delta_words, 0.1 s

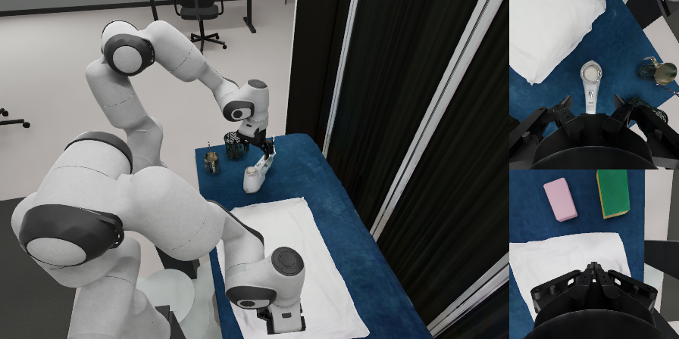R 67 910 318, -1 100 -1, -99 -1 -10, 1. L 9 845 956, -1 100 0, -86 -1 50, 85. Camera 999, 0 70 72, 100 0 0

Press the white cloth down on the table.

R right 4 down 16 near 5 ccw 1 close 1 L right 4 down 6 away 1 cw 1
